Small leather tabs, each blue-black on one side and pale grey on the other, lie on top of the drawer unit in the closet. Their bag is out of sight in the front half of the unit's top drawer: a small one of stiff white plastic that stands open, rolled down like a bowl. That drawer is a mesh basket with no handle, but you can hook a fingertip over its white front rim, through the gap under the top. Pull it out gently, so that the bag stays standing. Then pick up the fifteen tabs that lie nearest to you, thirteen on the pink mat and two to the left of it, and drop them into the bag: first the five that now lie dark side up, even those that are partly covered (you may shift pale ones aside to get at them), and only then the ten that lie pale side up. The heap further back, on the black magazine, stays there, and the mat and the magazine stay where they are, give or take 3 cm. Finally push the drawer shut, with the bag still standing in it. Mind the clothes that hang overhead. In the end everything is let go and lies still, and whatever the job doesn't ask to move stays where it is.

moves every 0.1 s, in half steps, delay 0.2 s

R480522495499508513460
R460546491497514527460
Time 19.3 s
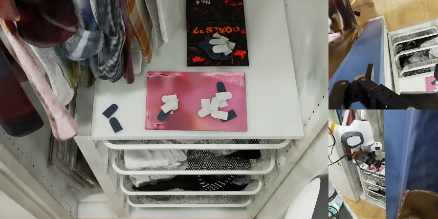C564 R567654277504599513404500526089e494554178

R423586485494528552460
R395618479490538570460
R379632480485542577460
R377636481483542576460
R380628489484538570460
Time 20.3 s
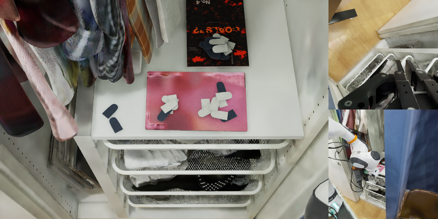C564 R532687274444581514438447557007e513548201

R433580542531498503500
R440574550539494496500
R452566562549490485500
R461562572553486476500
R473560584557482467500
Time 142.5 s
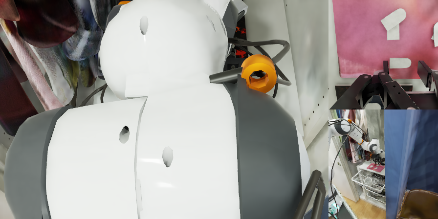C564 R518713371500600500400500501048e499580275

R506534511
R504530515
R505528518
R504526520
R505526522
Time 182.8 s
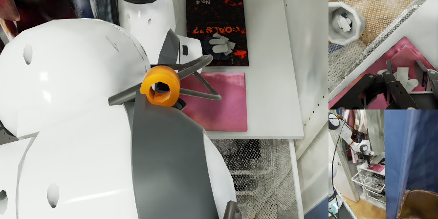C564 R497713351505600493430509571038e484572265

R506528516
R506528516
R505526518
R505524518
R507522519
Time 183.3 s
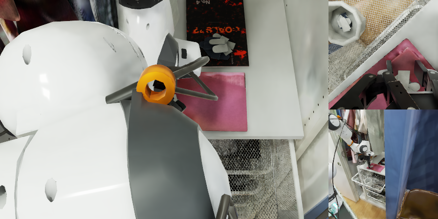C564 R497715351506600493429509570038e484573266

R507520519
R505518518
R505518518
R504518520
R504516515
R503512512
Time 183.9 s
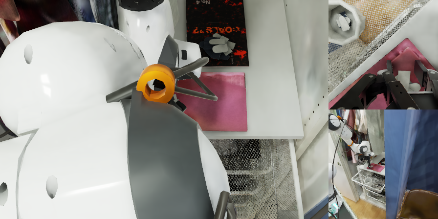C564 R497716351506600493429509570038e484573266

R501508512
R501508512
R501508512502500501462
R501510512502500501462
R504510511500500500464
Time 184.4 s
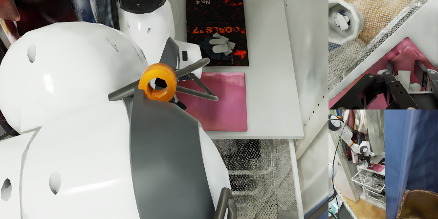C564 R497717352506600494429508570037e484574267

R506510505498500499474
R508510501499500497482
R508510501499500497482
R508510501499500497482
R508510501
R508510501
R508510501
R511480494
R515450487
R532440433496490500490
R548432379495482502490
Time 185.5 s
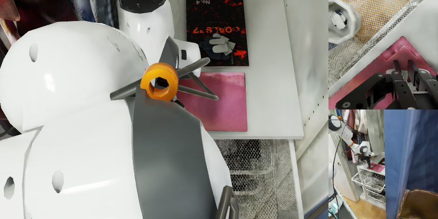C564 R496717353505600495429507570018e485573266

R556444328491470505490
R558458300490464507490
R549504305491458509490
R542544317491454511490
R529596364491454511490
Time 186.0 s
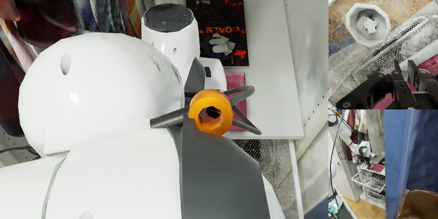C564 R507712334504600491420509559018e490565259

R515634410491456509490
R505628454494462508490
R503616479493466506490e511574586
R502574496496478505490
R501538512498488504490
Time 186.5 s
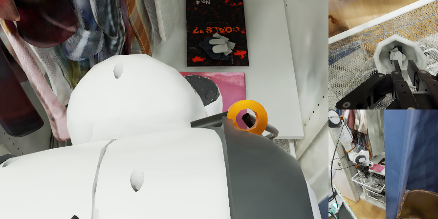C564 R512730312501599486406506535018e495566261

R501510516
R500496515
R497492512
R497494507
R498494504
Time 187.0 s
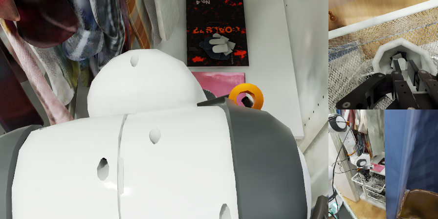C564 R512738312500599485404505528018e496572268

R500494500
R501496498
R501496498
R501496498
R501496498
R501496498
R501496498
R501496498
R499496497
R500498496
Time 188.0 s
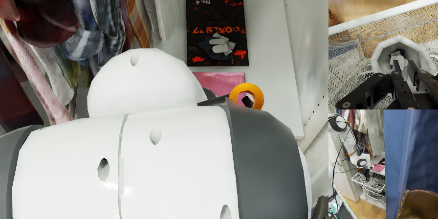C564 R512738313500599485404504528018e496572268

R500498496
R500498496
R500498496
hold
hold
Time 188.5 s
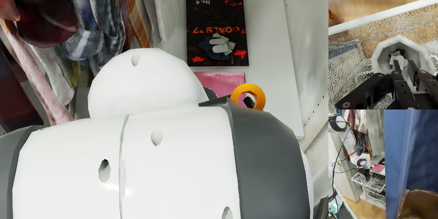C564 R512737313500599485404504528018e496572268

hold
R501500498500500500516
R501500498500500500516
R501476498501498498516
R501452498501498498509
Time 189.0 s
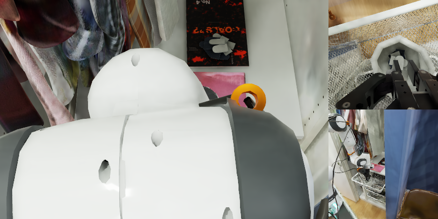C564 R512737313500599485404504528021e496571267

R499406502503490499500
R496368505506486501500
R486350526508480501500
R477348545510476502500
R471384583512472503500
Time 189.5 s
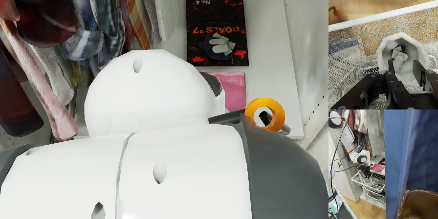C564 R513726314502599486402505520034e497565261

R468422615512470503500
R469468642512466503500
R468500661511464500500
R467528669509464500500
R466548676506466501500
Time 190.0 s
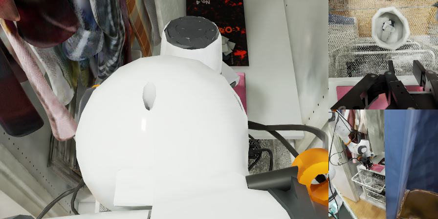C564 R509704330501600494400501502034e499558250

R472560650505470502500
R475564623505472504500
R479556580503482503500
R480542553500490504500
R480530535500494504500
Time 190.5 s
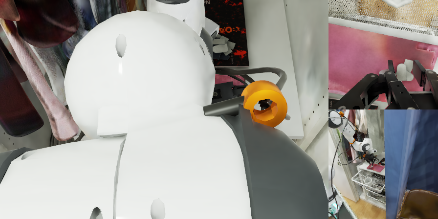C564 R506707354502600500402502483034e496566262

R478522525
R477520521
R478520519
R484520515
R491516511
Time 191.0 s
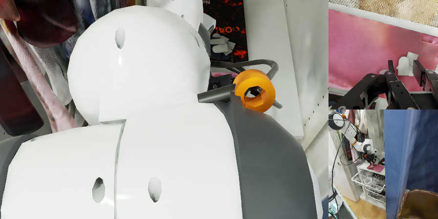C564 R505710357502600500402502479034e496569265

R497510507
R498504504
R500498500
R501496498
R502496496
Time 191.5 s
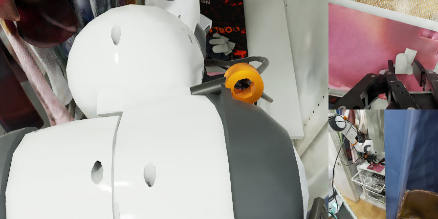C564 R504713359501600500402501479034e495572268

R500496496
R500496496
R500496496
R500496496
R500496496
R500496496
R500496496
R500496496
R500496496
R500498496
R500500496
R500500496
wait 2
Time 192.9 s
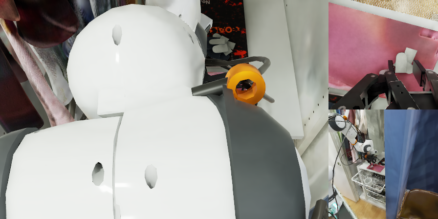C564 R504712359500600500402500479034e495572268

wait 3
R499508506500502500500
R501516512500504500500
R501522512
R501526512
R500528513
R502530514
R501528516
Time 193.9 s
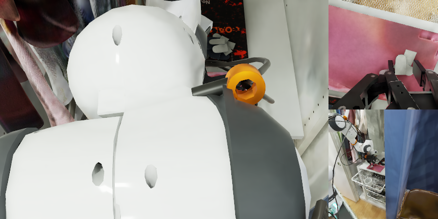C564 R504713359500600500402500479034e495572268

R502528519
R503526521
R503526523
R503522523
R504520526
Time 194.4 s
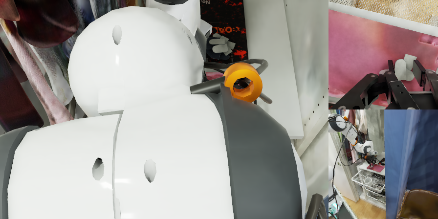C564 R503715357500600498402500480034e495573268

R503518528
R503518528
R503518528
R503518523
R503514517
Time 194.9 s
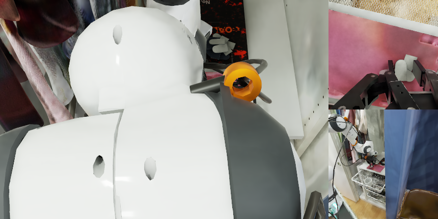C564 R503715358500600498402500480034e495573269

R502508510
R501504507
R500506504
R501504503
R501504503
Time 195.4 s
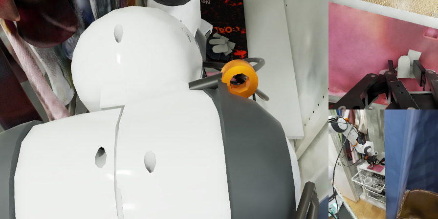C564 R504717360500600500402500480034e495575270

R501506503501500498466
R501506503501500498466
R503506503501502498468
R503510497501502498478
R500508496498500499483
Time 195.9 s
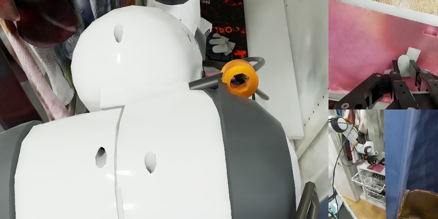C564 R504716361500600500402500480020e495574270

R500508496498500499483
R500508496498500499483
R500508496
R500508496
R500508496
R502480486
R505450474
R516442417496506498490
R526436360492512499490
R534448305488520497490
R536458275486522496490
R530500279486524496490
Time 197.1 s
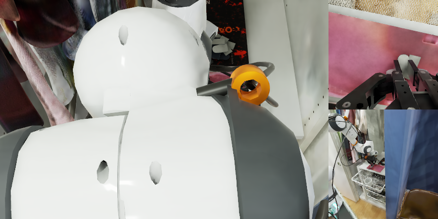C564 R506714354500600499401500484017e496571267

R523540291486526496490
R514594339486526496490
R507634387486526496490
R502628433488526497490
R501614463490524498490
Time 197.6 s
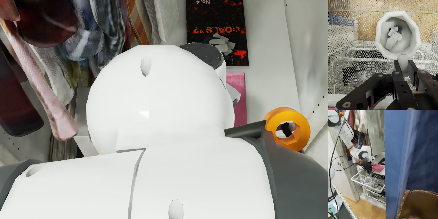C564 R512721322500600490400500499017e498564259

R500570485493516497490
R499530497496510498490
R497502503498506499490
R495488502
R495484498
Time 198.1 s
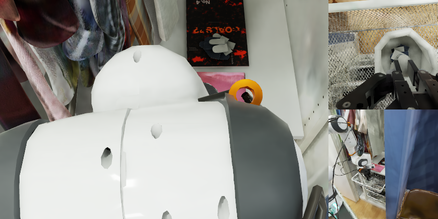C564 R513739316501599485400503509017e496574270

R494486493
R495486491
R495486491
R495486491
R496488489
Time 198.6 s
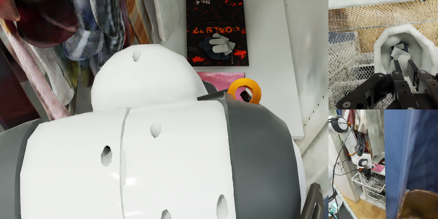C564 R513739317501599485401503510017e496575270

R497492488
R498494490
R501498494
hold
hold
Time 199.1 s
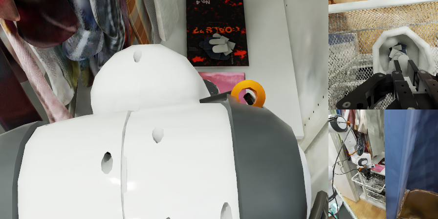C564 R512738316500599485401502511017e496573269

hold
hold
R502500501500500500533
R502500501500500500533
R502476501500500500533
R502452501503500499524
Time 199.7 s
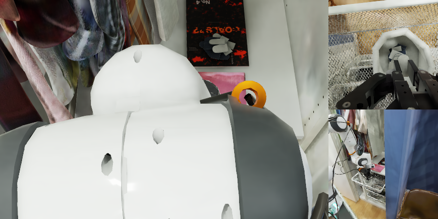C564 R512738315500599484401502511021e496573269

R501406503504506500515
R499368502507510499506
R490348522509516500500
R482344540509518500500
R472380577511520500500
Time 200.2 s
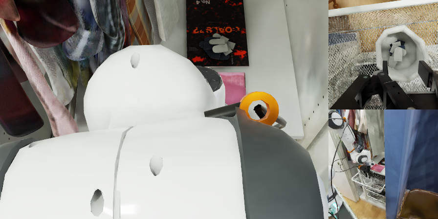C564 R513726317501599486401503514050e497567262

R468418609512522499500
R468462637512522499500
R469496655511522496500
R469524664509522495500
R464546670508522497500
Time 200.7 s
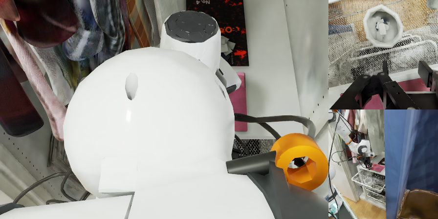C564 R508705333499600494404501526050e497559252

R467558645505520498500
R471564617504518500500
R482554578502512501500
R488540550502508501500
R492526532
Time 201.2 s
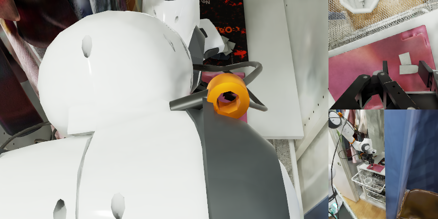C564 R503708355501600500407501537050e492568263

R491518524
R491516520
R492516518
R493516515
R496514509
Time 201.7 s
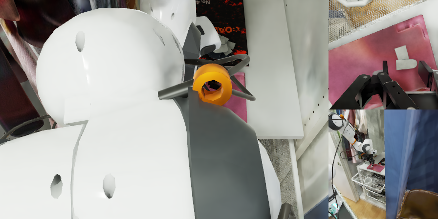C564 R503711359502600500408501540050e491571266

R498508505
R501502503
hold
R501496498
R499496497
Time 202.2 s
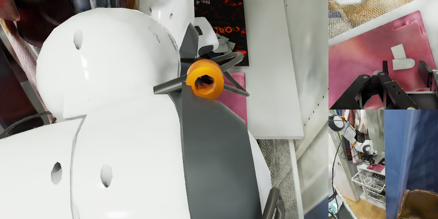C564 R502713361501600500409501541050e490574268

R499498497
R499498497
R499496497
R499496497
R499496497
R499496497
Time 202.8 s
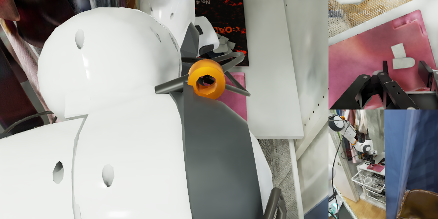C564 R502713361501600500408501540050e490574268

R499496497
R499496497
R499496497
R500498496
R500498496
R500500496
R500500496
R500500496
R497510503498488499500
R493520510498478499500
R495526511500480500500
R500532513500488500500
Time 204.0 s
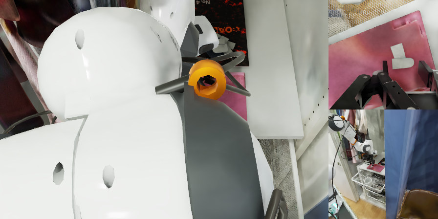C564 R501713361500600500407500537050e490573268

R507532514501494498500
R508532517
R506530520
R503528521
R504526524
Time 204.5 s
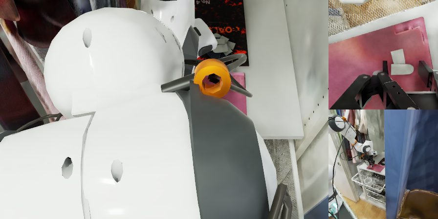C564 R501715359499600498405500531050e491574269

R504526526
R505524527
R505522528506500496500
R505520528506500496500
R505520528506500496500
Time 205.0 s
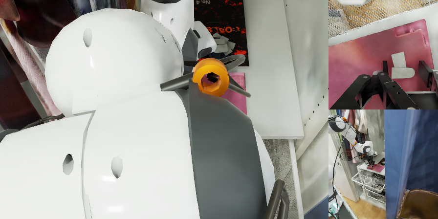C564 R500716359499600497405500531050e491575270

R505518528506500496500
R505518527506500496500
R505518522
R502514514
R500508509
R500500500500500500500
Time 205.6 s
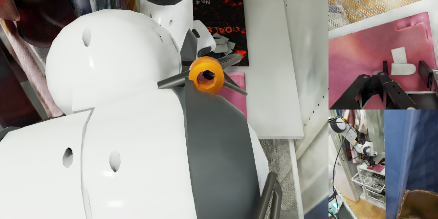C564 R501718361500600499405500531050e491576271

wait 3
R500504500500500500460
R500506500500500500460
R499506497500500500460
R494504495500500500462
R492506494500498500465
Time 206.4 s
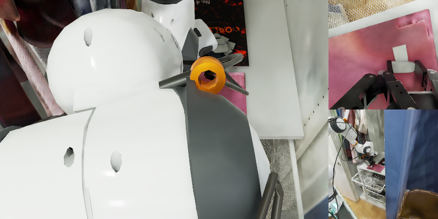C564 R502718361500600500405500531036e491576271

R492506494500498500465
R492506494500498500465
R492506494
R492506494
R492504494
R493476490
R495448487
R508436440497498501490
R521426391496496500490
R537436341489494500490
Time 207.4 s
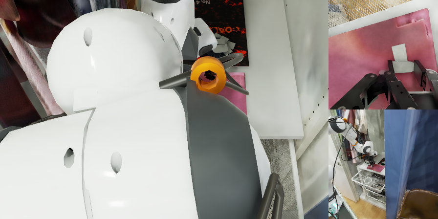C564 R501716362500600500405500531035e491575270

R544446311487492499490
R544468302487490499490
R542488302489488500490
R534530324491486500490
R527566348491486500490
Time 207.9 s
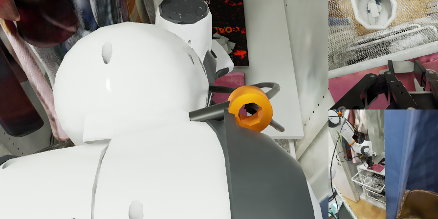C564 R508711340500600494404502529035e495565260

R519604390491488500490
R513630429490490502490
R509620460491492500490
R509604480491492500490
R508562497494494499490
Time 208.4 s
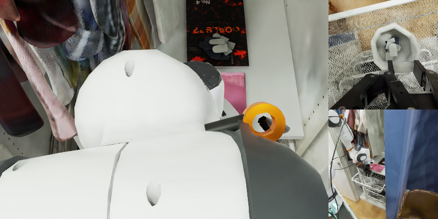C564 R511727317500599488402503521035e496565260

R506528507
R504504511e513504506
R501492507
R503490503
R506490501
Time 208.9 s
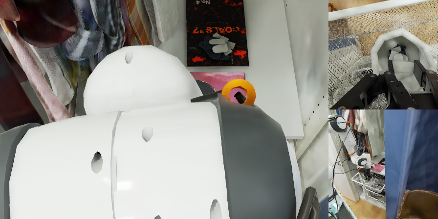C564 R512738315501599484402504519035e495574270

R503490497
R500490496
R498490495
R496492494
R498496490
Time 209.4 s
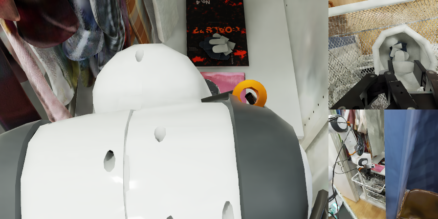C564 R513738317501599485402503518035e497574270

R498498490
R498498490
R498498495
hold
hold
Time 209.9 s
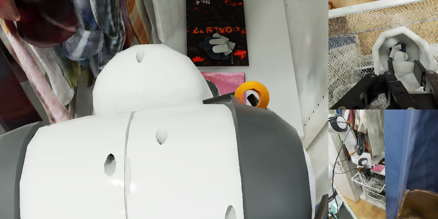C564 R513737316501599485402503518035e497573269

hold
hold
R500500500500500500514
R500500500500500500511
R500472500500500500505
